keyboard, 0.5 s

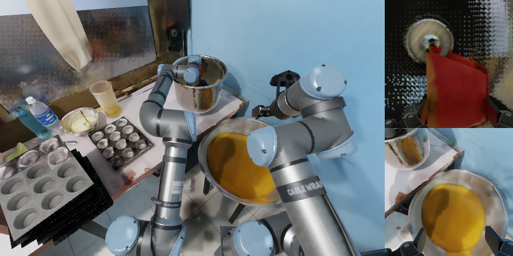R 285 497 465, 3 87 49, 100 -1 -5, 88. L -9 850 892, -7 97 -22, 61 -13 -78, 84. Camera 911, 0 77 64, 100 0 0

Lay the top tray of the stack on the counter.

L> r1 z4
